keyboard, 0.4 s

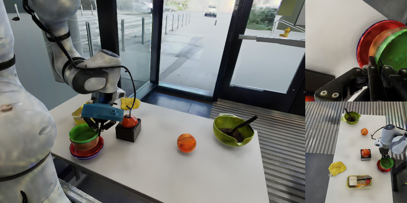R -211 484 555, -22 98 -3, -97 -22 -11, 5. Camera 599, 2 50 86, 100 -3 0

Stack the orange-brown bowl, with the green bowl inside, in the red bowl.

> f17 s1 x5
